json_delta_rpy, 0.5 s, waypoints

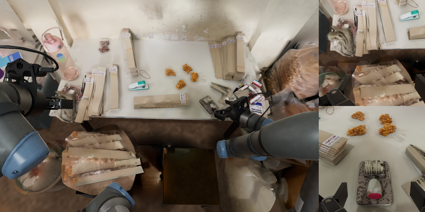R 590 -271 77, 69 45 -56, 55 -83 0, 87. L 371 371 431, 48 2 -88, 0 -100 -3, 88. Camera 74 39 958, 49 1 -87, 3 -100 1

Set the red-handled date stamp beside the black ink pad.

{"right": {"position": {"x": 9.2, "y": 9.8, "z": -23.8}, "rotation": {"roll": 0.0, "pitch": -0.1, "yaw": 0.1}, "grip": 0.71}}
